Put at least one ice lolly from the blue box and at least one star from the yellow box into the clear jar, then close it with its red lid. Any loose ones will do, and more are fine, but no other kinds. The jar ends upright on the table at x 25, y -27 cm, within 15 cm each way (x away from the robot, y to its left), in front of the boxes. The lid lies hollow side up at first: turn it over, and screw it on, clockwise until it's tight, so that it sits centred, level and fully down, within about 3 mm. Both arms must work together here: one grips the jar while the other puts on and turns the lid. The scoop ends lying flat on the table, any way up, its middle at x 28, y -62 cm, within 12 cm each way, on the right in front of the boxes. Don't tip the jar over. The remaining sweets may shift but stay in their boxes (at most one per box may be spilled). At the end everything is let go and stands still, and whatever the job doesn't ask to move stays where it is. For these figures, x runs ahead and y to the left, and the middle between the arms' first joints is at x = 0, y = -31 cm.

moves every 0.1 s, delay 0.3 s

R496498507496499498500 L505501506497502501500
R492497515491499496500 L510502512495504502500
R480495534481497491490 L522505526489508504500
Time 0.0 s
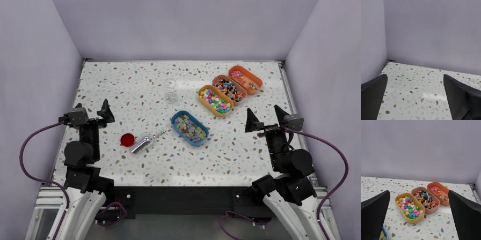C561 R565655350487473595599500514087 L423660360486473595599489512087

R472491548473495488490 L533504536485512505500
R465497562467493486485 L544501543483516506500
R463509569463493485491 L549502545483518506500
R464527567463493487486 L551507543484518505500
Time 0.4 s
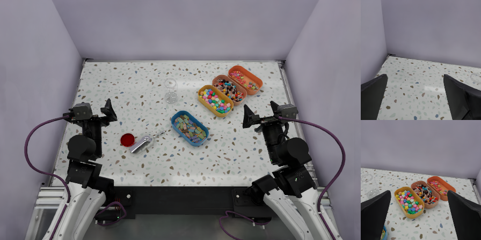C561 R561655359484490598599495516078 L427666367489485598599494510087

R466535563464493488491 L552510541484518505500
R471548556465494490487 L552514538485518504500
R475546551468495492492 L552514536486518503500
R479553547469495494486 L551520533486517503500
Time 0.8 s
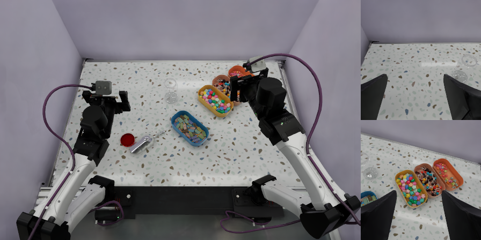C561 R548663385480534592596487526062 L440674382504509599600501496087

R481560543469496494491 L552520530487516502500
R485568536469497495486 L552523528487516502500
R487571530470497496492 L551527527487515501500
R491573522471498496486 L549530523488515501500
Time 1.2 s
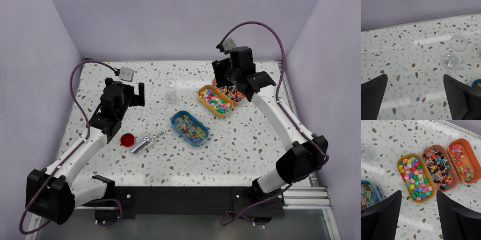C561 R540681404481564574593488534046 L454686393517531593598505481087

R494574517472498497491 L549532521488514501500
R497568509475499497491 L548532517489514501500
R499563503478499498500 L546531516489513500500
R501543497484500498500 L538521512492511499500
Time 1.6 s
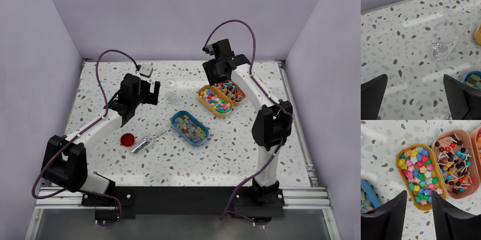C561 R535707415484585550592494539031 L467702400526549583595504468087

R502524496490500499500 L530511509495509498500
R502504497495500501500 L521496506499506497500
R501492500 L516487505502505497500
R501489501 L514482505503504497500
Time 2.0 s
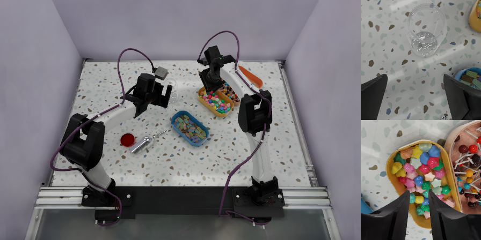C561 R535728415488594531591498540028 L476716403531561573591502459087

R502491501 L513483505504503497500
R502493500 L512483505504503497500
R502493500 L512484505503503497500
R502493501 L510485505503502497500
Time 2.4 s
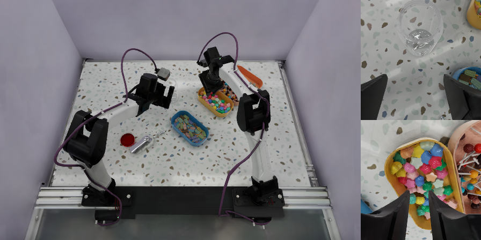C561 R534728415487595530591499541028 L477717404533562571591501458087

R501495501 L506489504503502498500
R500497500 L502497501
hold
hold
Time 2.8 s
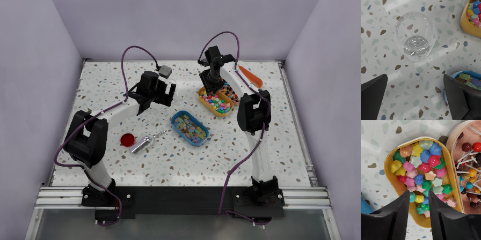C561 R535726415487594530592500540028 L480713405536559572590500456087

hold
hold
R500502501500505500500 L501504507
R500504501500511501500 L504509513
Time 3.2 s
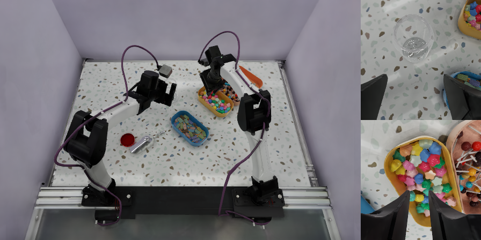C561 R535726415486595529592501540028 L480713405536559572590499455087

R501511501498517501500 L508516522501500500500
R502517501497521501500 L511521530
R503527500495517499500 L514519535503500499500
R504534499494512498500 L515516537504500498500
R505535499494508497500 L513510534504500498500
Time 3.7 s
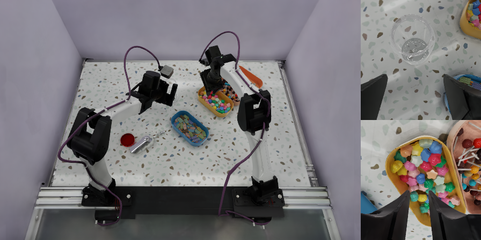C561 R534727415487595529595504531028 L482718408536561571589500455087

R505530499496505496500 L511507531504500498500
R505522501497504496500 L506501522503499498500
R505517502499503497500 L502497515503499499500
R505513502500503497500 L500495509
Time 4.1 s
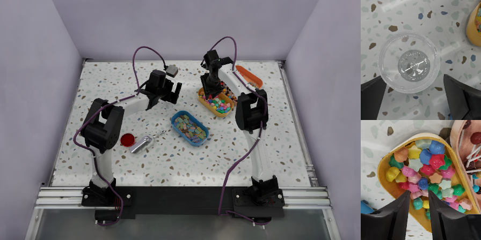C561 R534735413490597523597505523028 L487726417537560571589500454087

R505509502500502497500 L499494508
R505508502500502497500 L498495507
R505508501500502497500 L498495507
R505507501500502497500 L498497506
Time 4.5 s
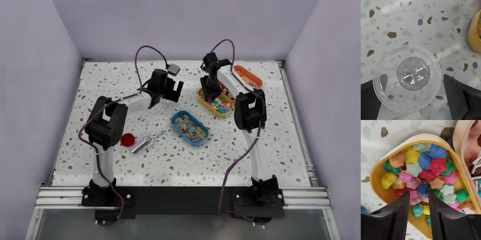C561 R534738413490597522597505522028 L488726419537559572589500454087

R505507501500502497500 L499498504
R505507501500502497472 L499501502500499500460
R505507500500501498472 L498502501500499500460
R503506500500501498483 L498502500500499500460
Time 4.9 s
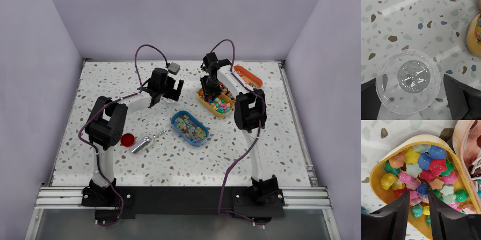C561 R535738413491597522598504521028 L489725420538558573589500454087

R503505499499501499490 L498501500500499500460
R503505499499501499490 L498501500499499500460
R502505499499500499489 L498501500499500500460
R502505499 L498502500
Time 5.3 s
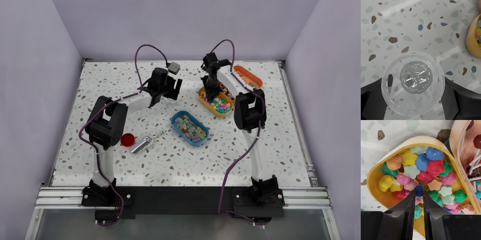C561 R535738414492597523598503520011 L489725420538557573589500454071

R502505499 L498501500
R502505498
R502505498 L501501499
R502505498 L501501498
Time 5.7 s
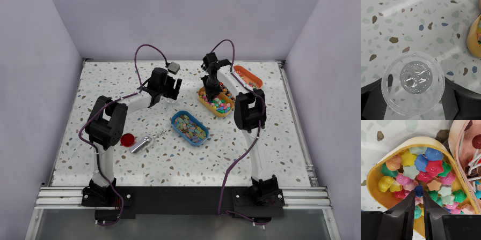C561 R535738414492597523598503520011 L488725421537557573589500455071

R502505498 L501501498
R502505498 L501501498
R502505498 L501502498
R502504498 L501501498
R502504498 L501501498
R502504498 L501501498
R502504498 L501501499
R502504498
R502500499500500499490 L501493499501500500490
R501497500501500500490 L500485499503500499490
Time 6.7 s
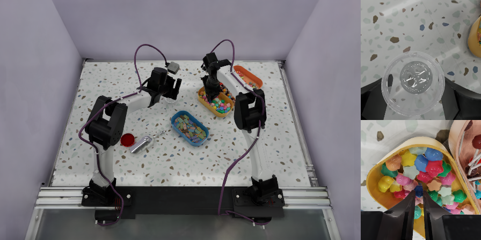C561 R535738414492597523598503520011 L488725421537558573589500455071

R501483502504500501490 L499466499507500497490
R500470503507500502490 L498446499511499495490
R500451505511500503490 L499426496514500493490
R499432507514500504490 L499411494518501492490
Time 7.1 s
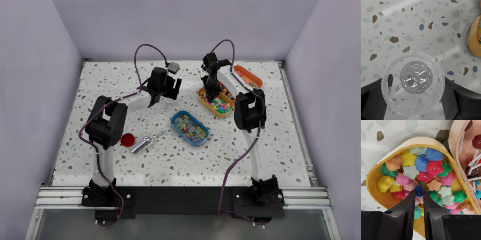C561 R535738414492597523598503520011 L488725421537558572589499454071

R497421508516500505490 L500421477516505492490
R495412510518499507490 L503441460513509494490
R494422507516499507490 L507471436509515496490
R493436505512498506490 L514487422508521498490
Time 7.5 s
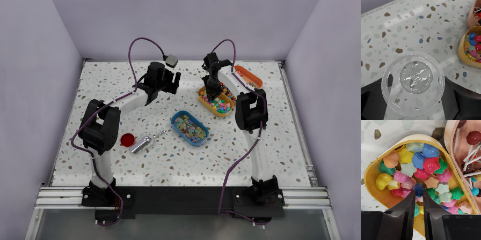C561 R536734414493596527598501519011 L488705420541546579589499454071

R494451503509498505490 L520493412508525498490
R494460502507498504490 L522490411510526497490
R494462501507498504490 L521487412511527496490
R494462501507499504490 L520488412511527496490
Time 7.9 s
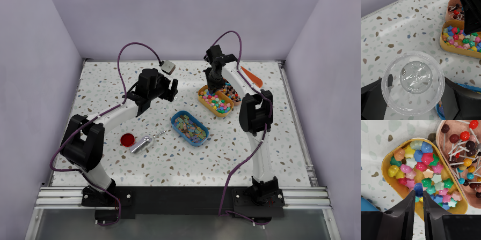C561 R536724416491593535598502519011 L489702398554544572580499441071

R494462501507498504490 L519491412510526496490
R494462502507498504490 L518495411509526496490
R494466502507498504490 L516504416506524498490
R494476501505499504490 L514512423504522500490
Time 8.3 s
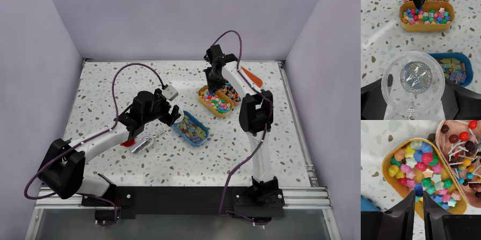C561 R536723416491593535598502519011 L494701371572539557562501422071

R495492499 L510530443499516506490
R496506499 L505549459494510512490
R497513499497499500490 L500561477491504516490
R498513499497499500490 L496566486489501517490
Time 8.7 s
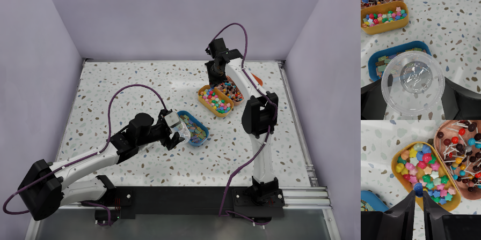C561 R536711417488590543598503519011 L500701346585536539541503409071

R499512500 L493557492491499515490
R500512500 L492546495494498512490
R500512500 L493531496497498508490
R500510500 L494523496498499506490
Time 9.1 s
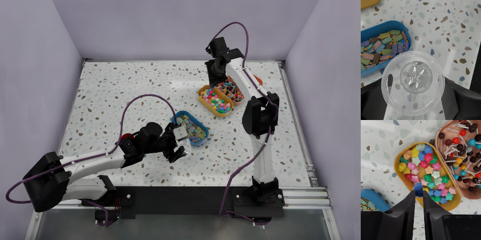C561 R535711417487590543598505520011 L501718340580553529536498407071

R500506500 L494516497500499504490
L494511497
L495508498
R500498500 L495509498
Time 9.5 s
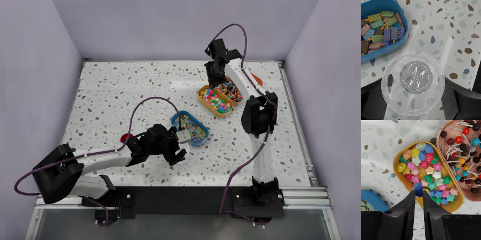C561 R535715417487591540598505520011 L500725340576559527536497407071

R495495490500498499490 L495509498501499502517
R491491481500497499490 L495508498501499502517
R482485460499493499490 L490505496501499502517
R473474443499490499490 L487498495
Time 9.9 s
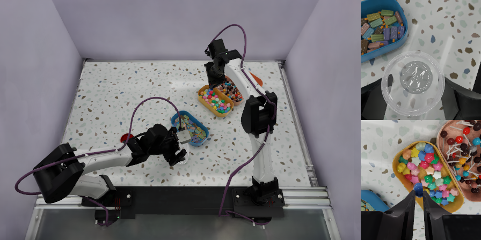C561 R535715417488591540598505520011 L500725340576559527536497407071

R466458434502488500490 L475482491
R463449433504487501490 L465468487
R466454429502488500490 L454466489498495500500
R471464426499489498490 L447474489493492503500
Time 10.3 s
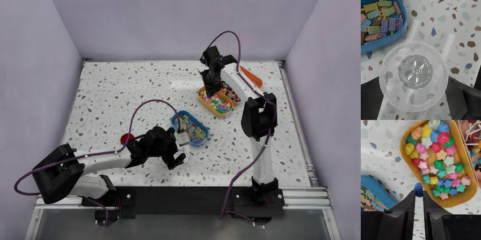C561 R528715402486593533596504529011 L497726338575561528537498407086

R474472424497491497490 L446495497483483507500
R476475423496492496490 L449505504476476508500
R479480426497495496490 L454506514472468506500
R481484430498497496490 L458503520472463504500
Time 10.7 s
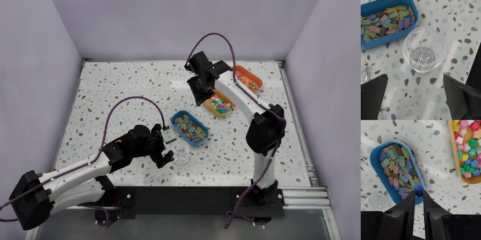C561 R514702381479593532589504546011 L483715338573558536545499411086

R485494435498501496490 L458503523472459502500
R486501441499504497490 L458502525474457501500
R488506446500506498490 L459501525476456500500
R489507451502508499490 L461499525479457500500
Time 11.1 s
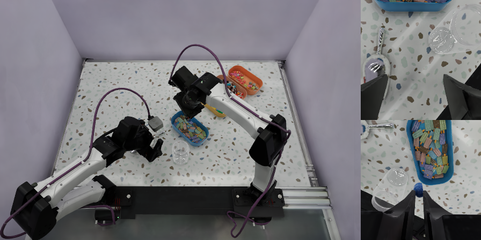C561 R503697359477594526582504556011 L470718344555572542573483433086

R491503464503508500490 L470497520483465500500
R493499477504508502490 L477496515487472499500
R498496492504508502490 L486494507492482499500
R503495500504508502490 L492492503496489499500
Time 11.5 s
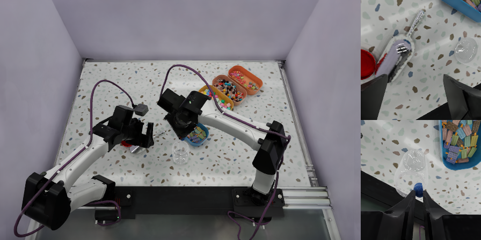C561 R498702341481596523582503558011 L458720352535583543593475473086

R505494503504507501490 L497491502498493499500
R505494503504505501490 L498491503500495499500
R506494503504505501490 L498490504500496499500
R506494504504504501490 L498490504500497499500
